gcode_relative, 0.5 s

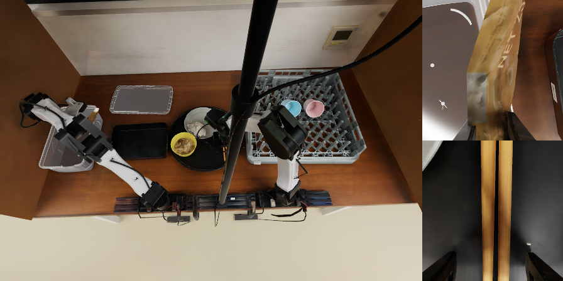R 267 -21 18, 14 1 -99, 2 -100 0, 52. L 317 599 130, 30 -8 -95, -18 -98 3, 22. Camera -191 42 916, 47 0 -88, -3 -100 -2

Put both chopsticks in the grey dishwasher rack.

T1 G91 G1 X0.0 Y0.6 Z0.0 A0.0 B0.0 C0.0 S52.1
T2 G91 G1 X-0.2 Y63.4 Z-85.9 A-0.2 B0.4 C5.3 S0.0
